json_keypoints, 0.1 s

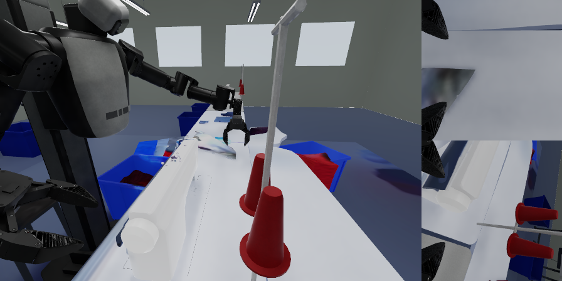R 279 -436 240, 76 33 -56, 41 -91 2, 92. L 550 333 75, 0 -2 -100, -100 3 0, 92. Camera 512 -667 496, -10 93 -36, 99 11 0
{"right": {"points": [187.8, -476.1, 307.2, 256.0, -385.1, 239.1, 302.3, -487.5, 241.5]}, "left": {"points": [549.9, 334.8, 194.8, 494.0, 334.4, 74.6, 606.4, 331.5, 75.0]}}

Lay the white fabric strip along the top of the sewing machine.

{"left": {"points": [549.7, 340.9, 195.8, 493.8, 342.4, 75.6, 606.1, 339.4, 75.9]}}
